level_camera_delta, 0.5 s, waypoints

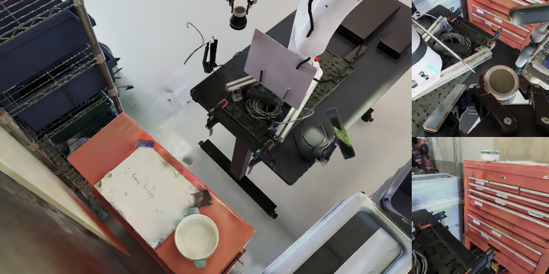R 137 996 1059, -10 72 -69, -99 -1 13, 53. Camera 1030, 0 89 45, 100 0 0

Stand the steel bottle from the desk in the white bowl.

R483375418500480498459
